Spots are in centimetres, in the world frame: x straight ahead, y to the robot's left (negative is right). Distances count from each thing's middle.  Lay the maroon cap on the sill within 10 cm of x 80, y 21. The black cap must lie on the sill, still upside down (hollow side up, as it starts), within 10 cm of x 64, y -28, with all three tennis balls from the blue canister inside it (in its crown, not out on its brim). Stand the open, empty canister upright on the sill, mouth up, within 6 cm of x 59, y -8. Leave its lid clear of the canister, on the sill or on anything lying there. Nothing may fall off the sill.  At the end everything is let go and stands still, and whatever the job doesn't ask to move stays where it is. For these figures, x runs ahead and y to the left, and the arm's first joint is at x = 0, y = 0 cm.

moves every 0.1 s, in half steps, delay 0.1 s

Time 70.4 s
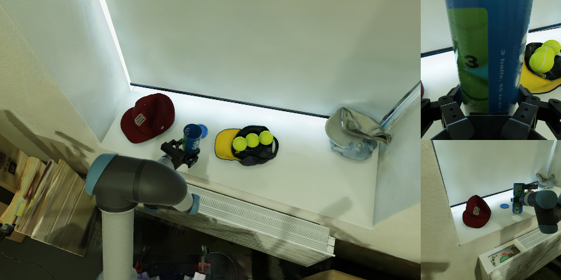C562 R476795400553541574580504440070

R501510501517496480490
R501510501514496483490
R501512501511498486490
R503512500510498487490
R501512499508498491490
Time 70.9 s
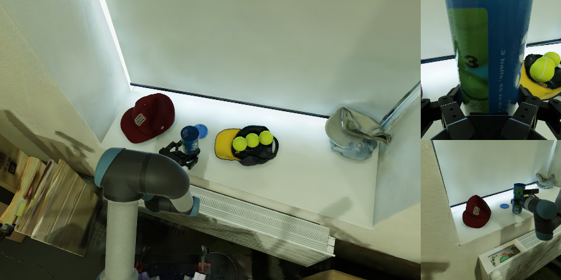C562 R476796400555528579582501442070

R501512499506500494490
R500510500
R501510501
R501508501
R501508501
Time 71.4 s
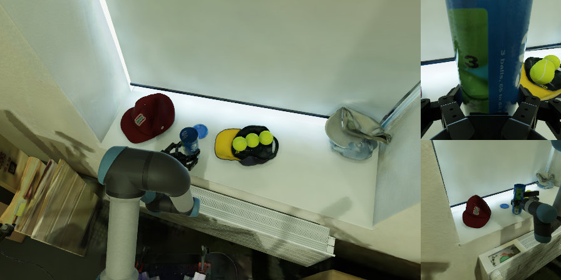C562 R476797400556524580582501443070

R501506501
R501506501
R501504501
hold
hold
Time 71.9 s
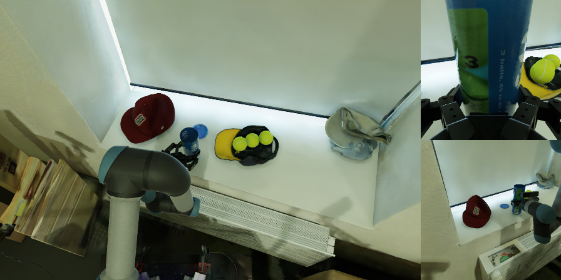C562 R476798400556524579582500442070

hold
R501500499500500500515
R501498499500500500515
R501498499500500500515
R499498499500500500515
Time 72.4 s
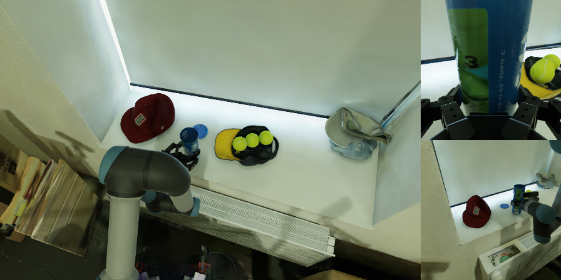C562 R476798400556524579582500442071

R500498500500500500512
R500498500
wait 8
R493494490
R488486480
R471466455
R453448433
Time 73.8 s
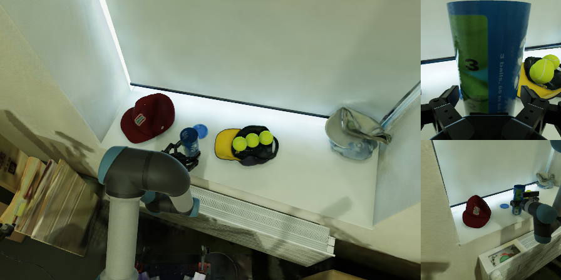C562 R475797399556524579582500442085

R440432415
R432424404
R439432414
R448444428
R465462450
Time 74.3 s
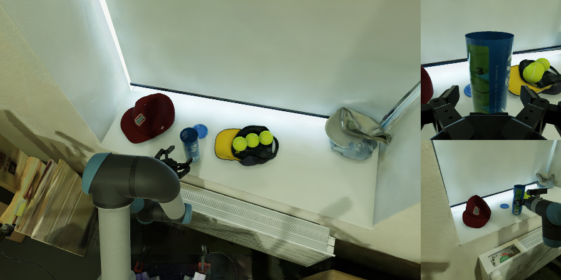C562 R467788387556524579582500442085

R480476469
R488488483
R494494492
R497498497
hold
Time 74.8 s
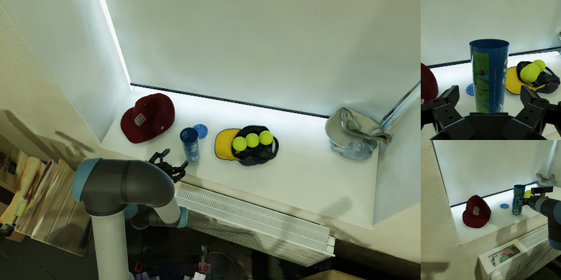C562 R464784382556524579582500442085

hold
hold
hold
hold
hold
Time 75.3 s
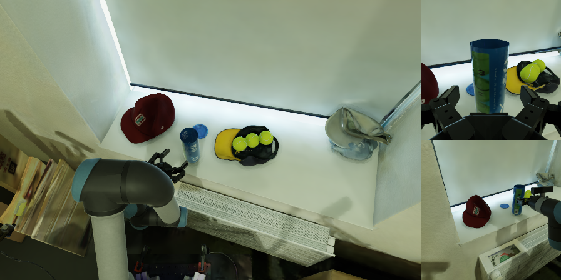C562 R464784382556524579582500442085

hold
hold
hold
hold
hold
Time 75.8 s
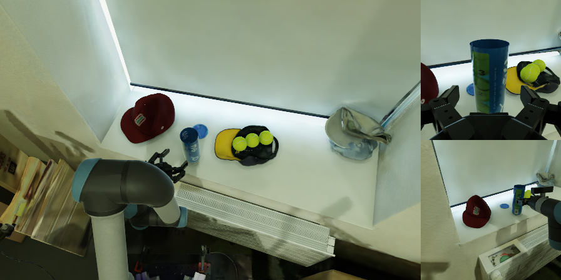C562 R464784382556524579582500442085

hold
hold
hold
hold
hold
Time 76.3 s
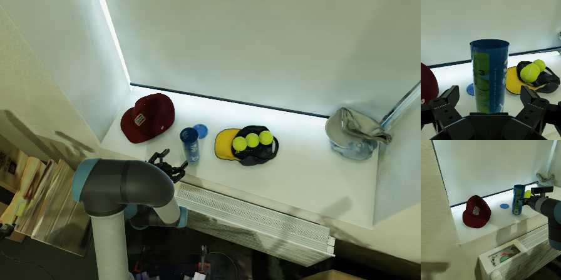C562 R464784382556524579582500442085

done
